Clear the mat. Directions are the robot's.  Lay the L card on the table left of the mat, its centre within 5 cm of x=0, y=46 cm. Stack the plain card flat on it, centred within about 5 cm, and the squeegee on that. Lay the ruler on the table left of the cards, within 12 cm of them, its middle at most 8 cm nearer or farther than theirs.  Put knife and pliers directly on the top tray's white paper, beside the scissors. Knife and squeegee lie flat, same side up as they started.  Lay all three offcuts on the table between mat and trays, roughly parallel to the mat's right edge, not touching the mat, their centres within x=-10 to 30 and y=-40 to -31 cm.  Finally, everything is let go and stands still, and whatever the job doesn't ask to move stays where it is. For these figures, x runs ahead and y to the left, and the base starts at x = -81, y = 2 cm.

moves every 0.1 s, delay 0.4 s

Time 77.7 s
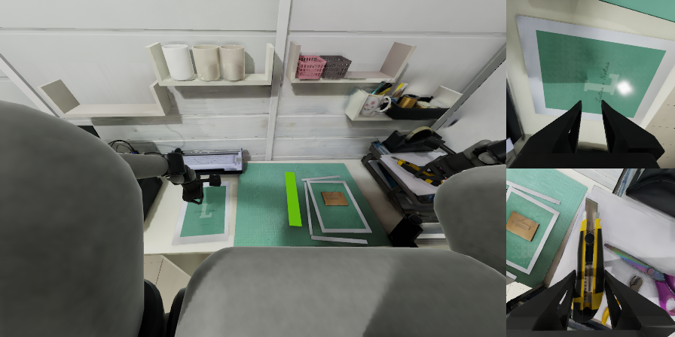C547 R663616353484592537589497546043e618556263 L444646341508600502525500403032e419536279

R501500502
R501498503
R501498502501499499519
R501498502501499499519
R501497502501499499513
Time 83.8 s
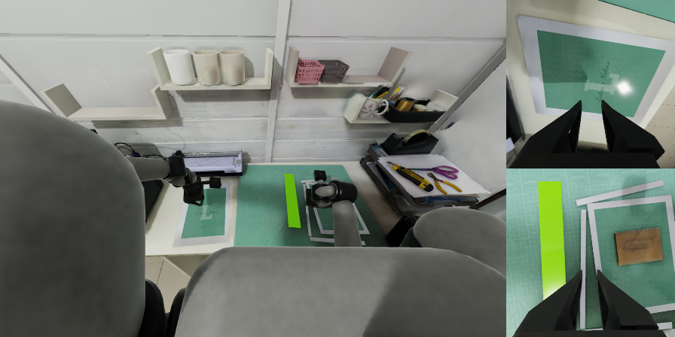C546 R569647349508589545599497488024e563610253 L449646344508600502526500404032e425535283

R491508499
R493506500500500502500
R495504499e494495497
R495502498e495495497
R495500499 L501498499
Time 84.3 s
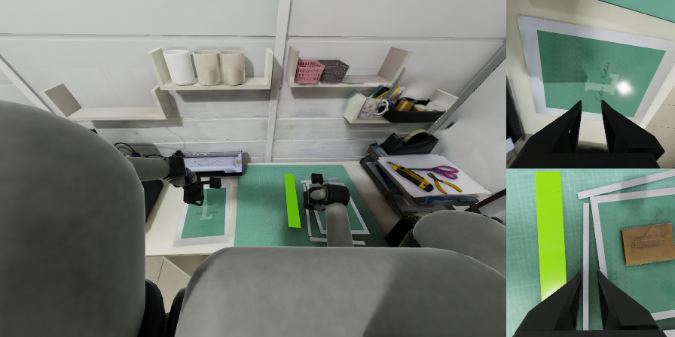C546 R568651349507589545599498488024e558611251 L449646344508600502526500404032e425535283

R496500499 L501498500
R496501499
R496501499
R497500500
R497500500
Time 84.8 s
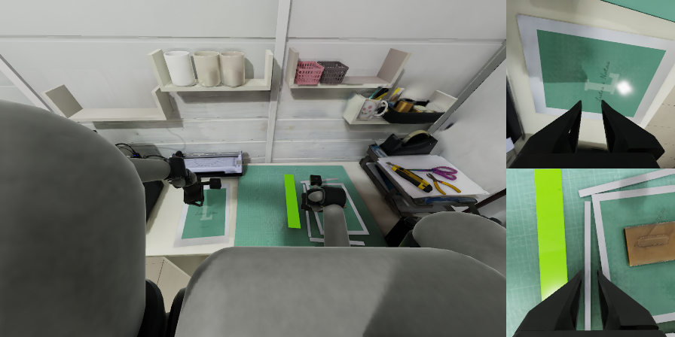C546 R564655345508589545599498486024e552613247 L446649343508600502525500403032e421538282

hold
hold
hold
hold
R500503500
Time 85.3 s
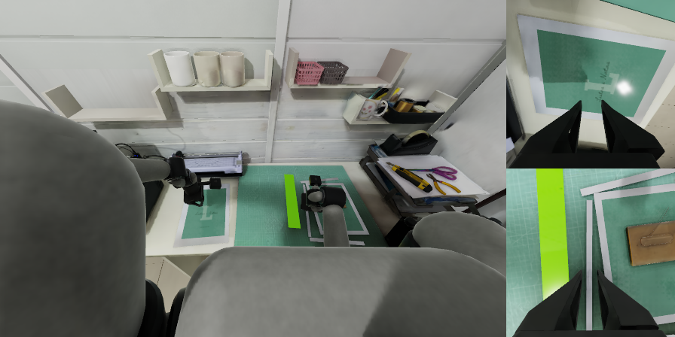C546 R563656345507589545599499486024e552613247 L446649343508600502525500403032e421538282

R501508500
R501509499
R501508499
R501507499e493499498
R502506499e493499498
R501504499
R500503500
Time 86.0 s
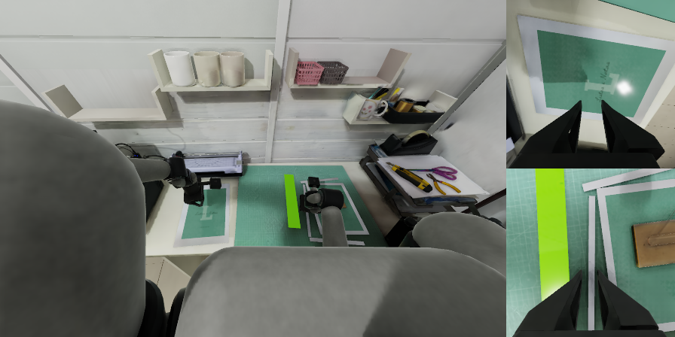C546 R562659345506589545599500487024e552613247 L446649343508600502525500403032e421538282

hold
hold
R500501500500501500495
R501501500500501500495
R501501499500500500495
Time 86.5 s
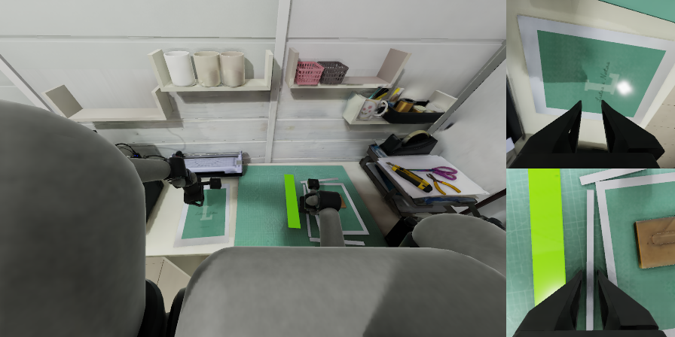C546 R563661345507589545599499487024e550613246 L446649343508600502525500403032e421538282

R501500499500500499495
R501500499500500499495
R502500499500500499495
R503500499499500499495
R503500499499500499495
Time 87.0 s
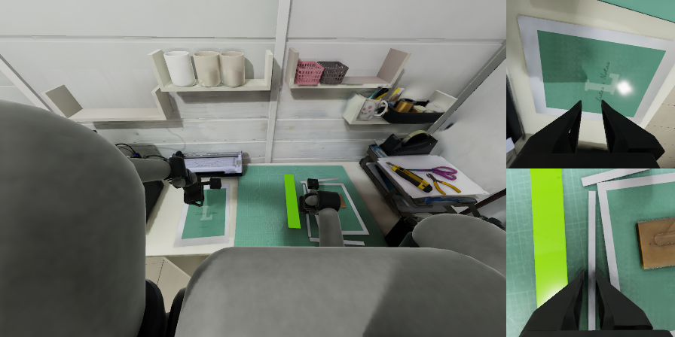C546 R562661345506589545599500487017e550613246 L446649343508600502525500403032e421538282

R504500498499501499495
R503501498499501499495
R503500499500500500495
R503496498499500500509
R503492498
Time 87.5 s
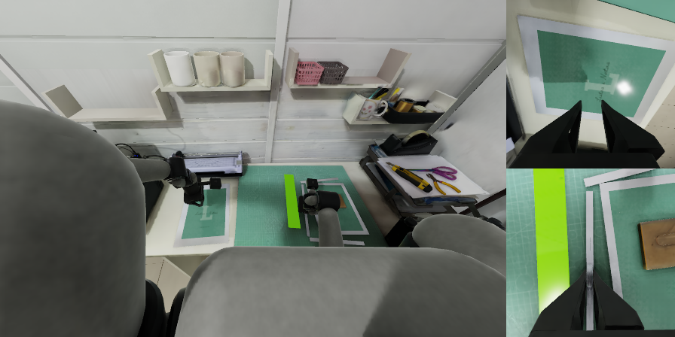C546 R562661345505589546599501487009e550613246 L446649343508600502525500403032e421538282

R501483499
R501474501
R500464503
R499457503
R498471504
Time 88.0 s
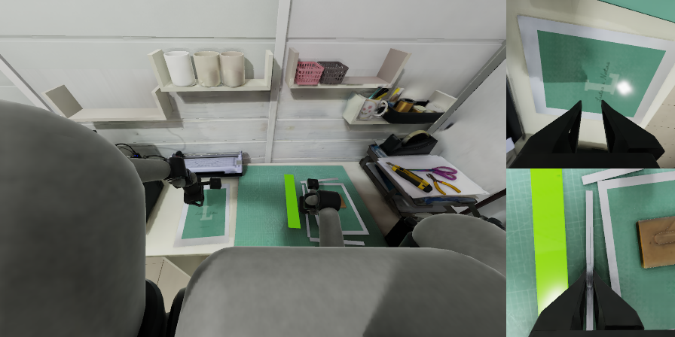C546 R562661344506590544599500487009e550613247 L446649343508600502525500403032e421538282

R499487503
R499497500
R498498499
R499497500
R499497500
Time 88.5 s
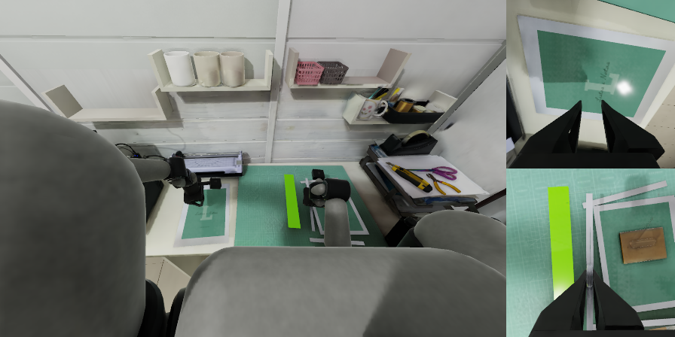C546 R563647345506589545599500486009e551613250 L446649343508600502525500403032e421538282

R499497500
R499498500
hold
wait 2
R514501502
R529502505500498500500
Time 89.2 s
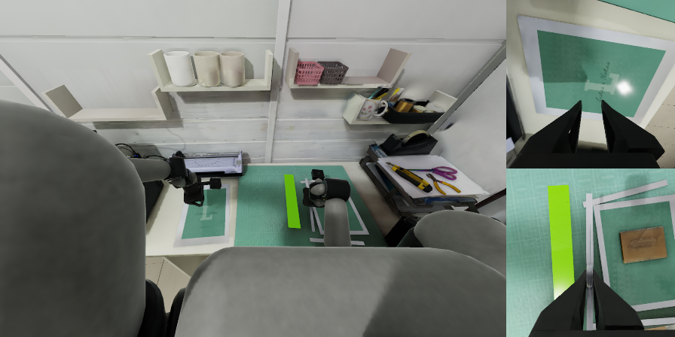C546 R563647345506589544599500486009e552613250 L446649343508600502525500403032e421538282

R538502507
R535503507501498499500
R534503507501497500500
R536502508
R536501509501498500500
R534502509501497500500
R536502508501497500500
